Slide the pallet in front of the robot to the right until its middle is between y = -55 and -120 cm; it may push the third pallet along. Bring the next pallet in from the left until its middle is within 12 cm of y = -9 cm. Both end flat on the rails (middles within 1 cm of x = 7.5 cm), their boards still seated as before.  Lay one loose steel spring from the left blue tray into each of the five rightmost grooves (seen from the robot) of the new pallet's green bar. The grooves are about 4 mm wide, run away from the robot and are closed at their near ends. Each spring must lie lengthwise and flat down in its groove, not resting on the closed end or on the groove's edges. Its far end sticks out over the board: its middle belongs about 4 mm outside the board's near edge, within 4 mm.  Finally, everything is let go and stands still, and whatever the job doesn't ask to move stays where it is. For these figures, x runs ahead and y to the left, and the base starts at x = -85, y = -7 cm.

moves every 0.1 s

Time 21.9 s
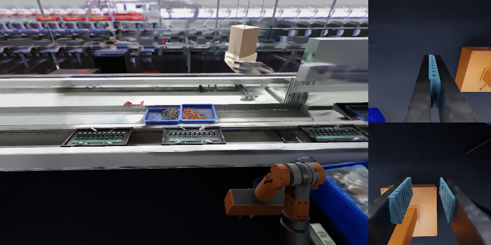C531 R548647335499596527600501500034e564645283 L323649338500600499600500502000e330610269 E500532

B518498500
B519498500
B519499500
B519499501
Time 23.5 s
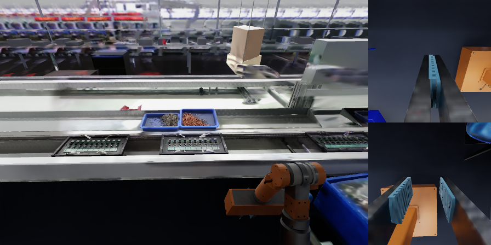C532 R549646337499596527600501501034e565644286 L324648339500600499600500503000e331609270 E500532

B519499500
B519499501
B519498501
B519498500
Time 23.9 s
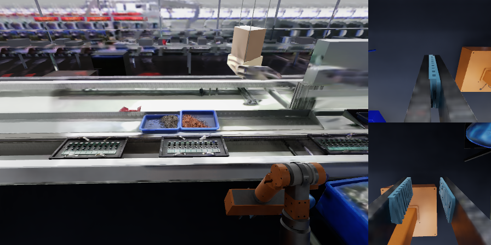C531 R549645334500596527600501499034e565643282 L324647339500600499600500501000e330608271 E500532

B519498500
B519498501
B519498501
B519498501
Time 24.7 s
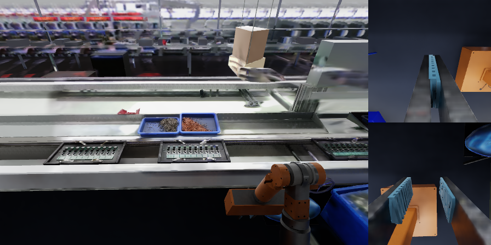C532 R553647335499596527600501501034e569645284 L328649338500600499600500502000e335610269 E500532

B519498501
B519498500
B519498501
B519498501
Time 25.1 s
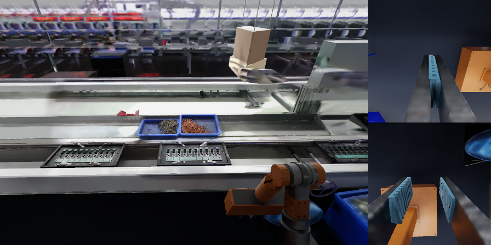C532 R549646336499596527600501500034e565643285 L324648341500600499600500501000e330609272 E500532

B519499501
B519499501
B519498500
B519498500
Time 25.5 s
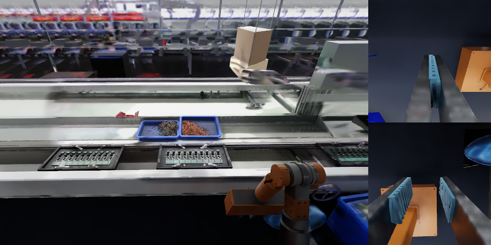C532 R549646335499596527600501501034e566643284 L324648337500600499600500502000e332609268 E500532

B519498501
B519498501
B519498501
B518498500
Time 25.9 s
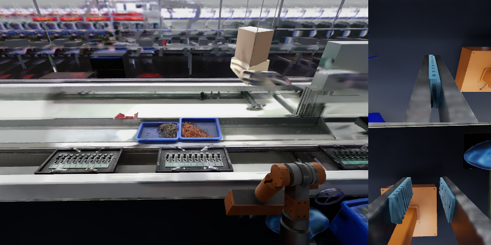C532 R550646333499596527600501500034e566643281 L325648336500600499600500502000e331609267 E500532

B518498500
B518498501
B519498501
B519498500
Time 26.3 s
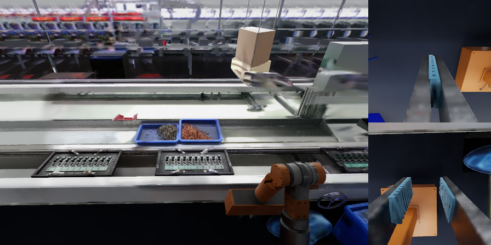C532 R547643334499596527600501500034e563641282 L322645337500600499600500502000e329606269 E500532

B519498500
B519499501
B519499501
B519499501
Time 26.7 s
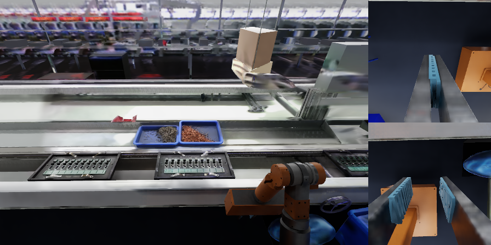C532 R547647334499596527600501500034e563645283 L322649338500600499600500502000e329610269 E500532

B519498501
B519498500
B519498500
B519498501
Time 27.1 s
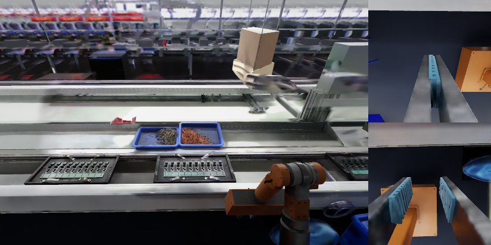C532 R551649335499596527600501501034e567646284 L326651338500600499600500502000e333612269 E500532

B518498500
B518498500
B518498501
B519498501
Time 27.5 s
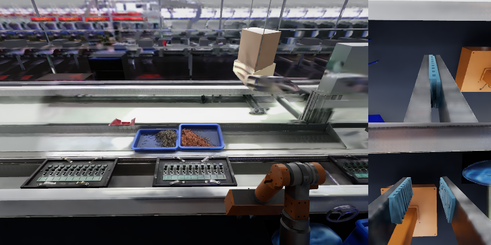C532 R549645339499596527600501500034e565642288 L324647342500600499600500502000e331608273 E500532

B519498501
B519498500
B519498500
B519498501
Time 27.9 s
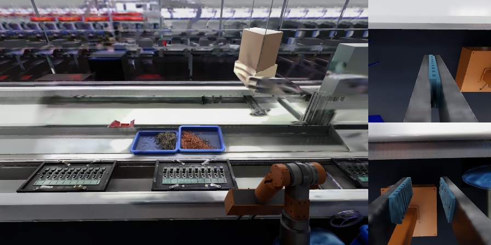C532 R549645334499596527600501500034e565643283 L324647339500600499600500501000e330608270 E500532

B519498501
B519498501
B519499501
B519499501
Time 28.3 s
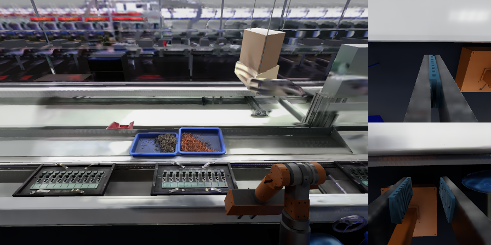C532 R544644336499596527600501500034e560642285 L319646340500600499600500502000e326607271 E500532

B519498500
B518498500
B518498501
B518498501
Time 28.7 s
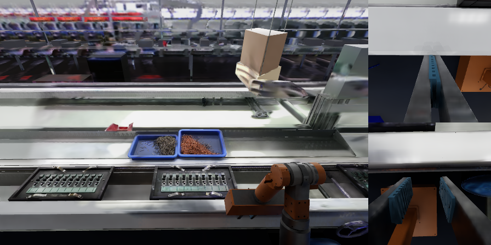C532 R548647334500596527600501499034e564644283 L323649340500600499600500501000e330610271 E500532

B519498500
B519498500
B519498501
B519498501
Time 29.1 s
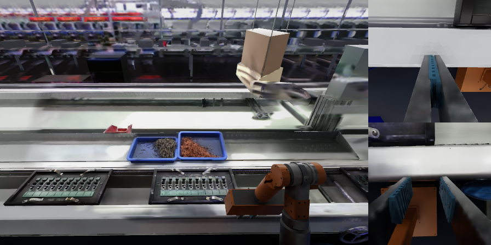C532 R552648333499596527600501502034e569645282 L326650332500600499600500504000e335611263 E500532

B519498501
B519498501
B519498500
B519499500
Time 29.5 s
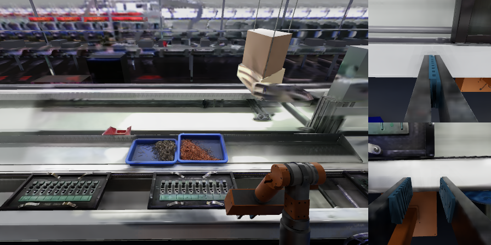C532 R549647335499596527600501500034e564644284 L324649340500600499600500501000e330609271 E500532

B519499501
B519499500
B519498500
B518498501
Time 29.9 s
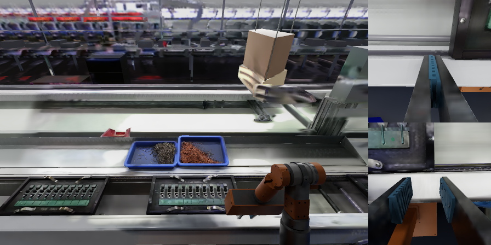C532 R550645333499596527600501501034e566643282 L325647335500600499600500502000e332608267 E500532

B518498501
B518498501
B519498500
B519498500
